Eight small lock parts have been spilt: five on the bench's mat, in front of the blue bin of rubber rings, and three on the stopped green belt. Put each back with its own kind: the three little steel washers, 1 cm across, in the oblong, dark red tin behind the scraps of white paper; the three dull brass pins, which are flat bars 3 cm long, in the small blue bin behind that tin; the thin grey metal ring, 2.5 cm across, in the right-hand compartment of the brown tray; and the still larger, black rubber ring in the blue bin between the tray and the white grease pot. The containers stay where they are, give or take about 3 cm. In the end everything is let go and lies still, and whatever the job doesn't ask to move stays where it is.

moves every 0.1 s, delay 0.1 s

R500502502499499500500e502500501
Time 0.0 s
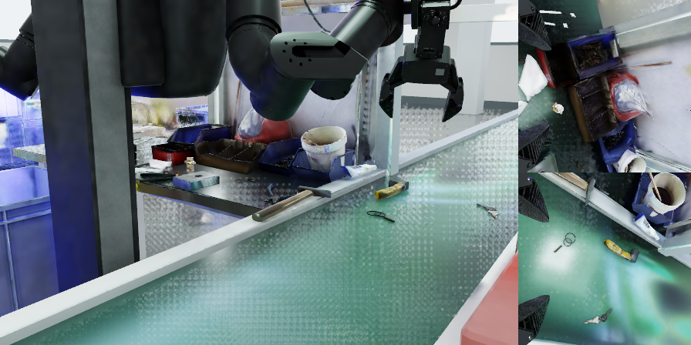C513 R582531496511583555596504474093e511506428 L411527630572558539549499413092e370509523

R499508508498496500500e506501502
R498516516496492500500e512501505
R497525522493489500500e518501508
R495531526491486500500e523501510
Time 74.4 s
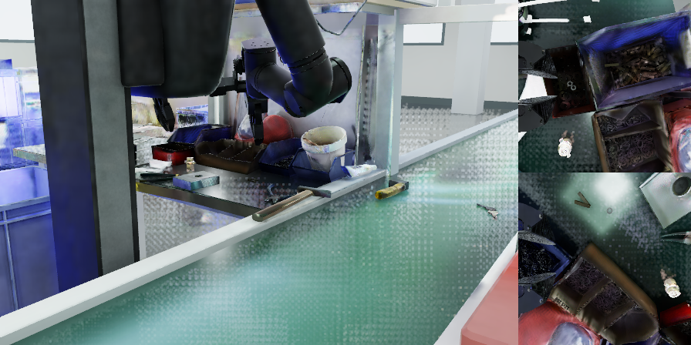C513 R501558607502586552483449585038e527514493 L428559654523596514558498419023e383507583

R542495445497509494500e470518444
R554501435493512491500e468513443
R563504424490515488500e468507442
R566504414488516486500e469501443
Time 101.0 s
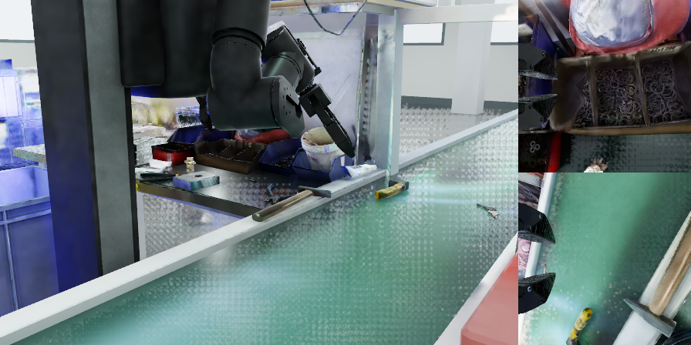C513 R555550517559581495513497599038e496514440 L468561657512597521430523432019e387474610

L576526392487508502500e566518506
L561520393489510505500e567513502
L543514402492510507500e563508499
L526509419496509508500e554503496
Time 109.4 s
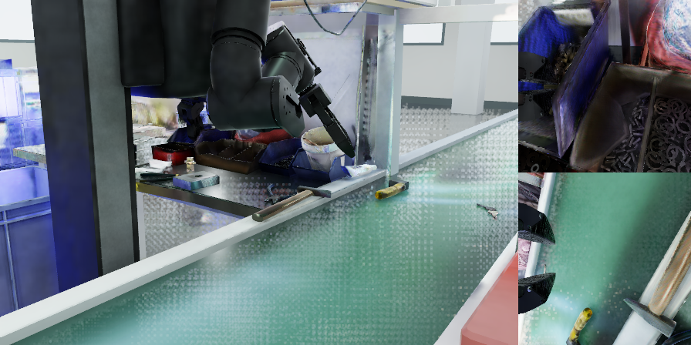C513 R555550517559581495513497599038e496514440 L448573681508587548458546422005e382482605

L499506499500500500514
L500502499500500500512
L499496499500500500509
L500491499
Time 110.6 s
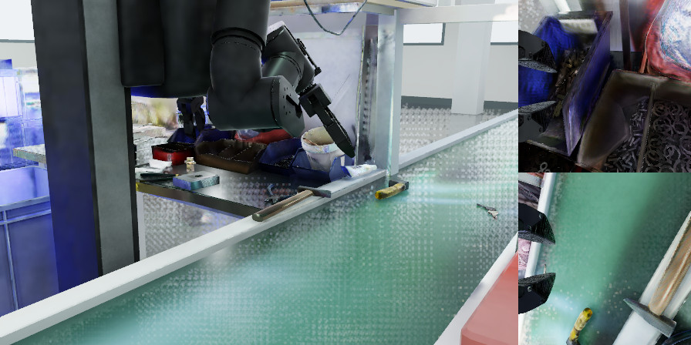C513 R555550517559581495513497599038e496514440 L447568680508588548458546422039e380480605

hold
L498498497500500501500e499498501
L492494488498499505500e498494502
L483490475496497508500e496489503
L477485464494496510500e493485503
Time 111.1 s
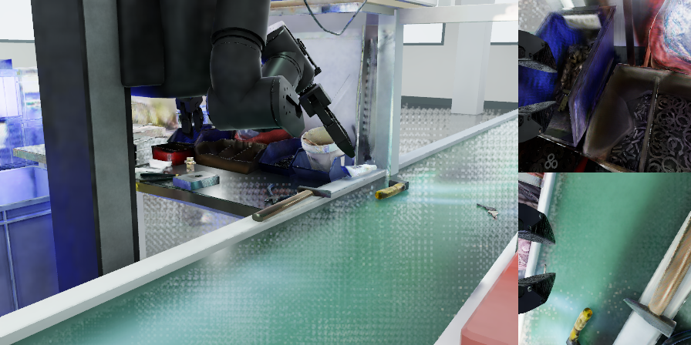C513 R555550517559581495513497599038e496514440 L444566677503589546457543420039e380478606

L471483454493494511500e491483503
L470481449492492509500e490482502
L470483444491492507500e489483501
L472484448492492506500e489484500
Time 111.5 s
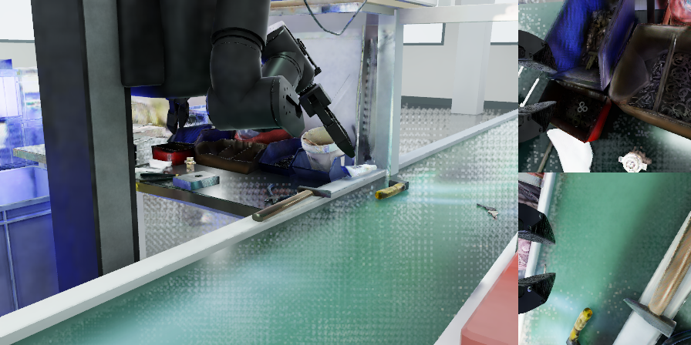C513 R555550517559581495513497599038e496514440 L431560658485592536462528412039e377472607

L478488456493493504500e492488499
L487493472495496502500e494492499
L494497488e496496499
L498499498
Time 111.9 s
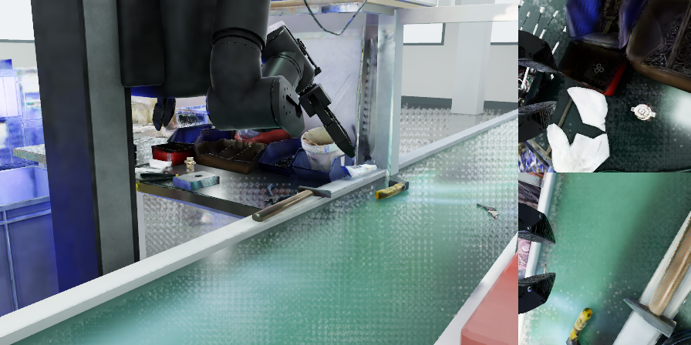C513 R555550517559581495513497599038e496514440 L423555644478594527468519407039e374468607

hold
hold
hold
hold
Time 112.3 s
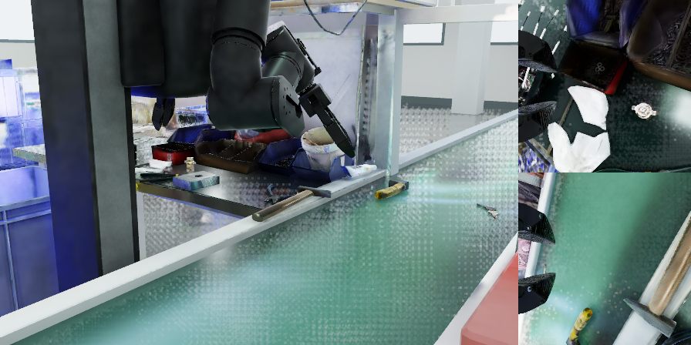C513 R555550517559581495513497599038e496514440 L423555644477594527468519407039e374468607

hold
hold
hold
hold
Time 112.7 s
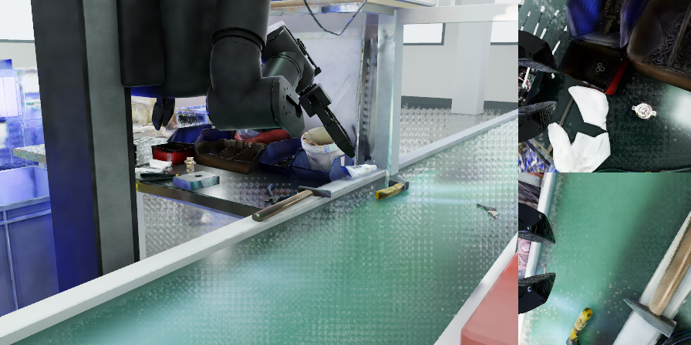C513 R555550517559581495513497599038e496514440 L423555644477594527468519407039e374468607

hold
hold
hold
hold
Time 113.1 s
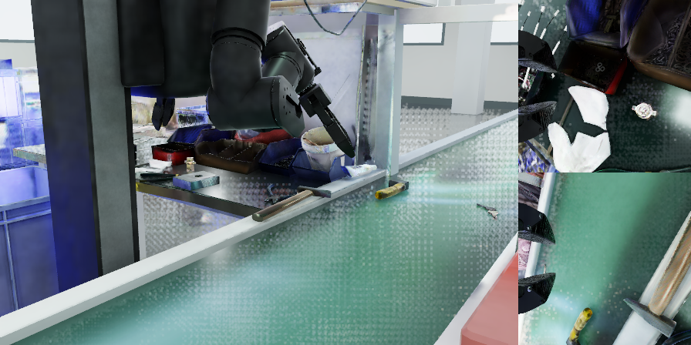C513 R555550517559581495513497599038e496514440 L423555644477594527468519407039e374468607

done
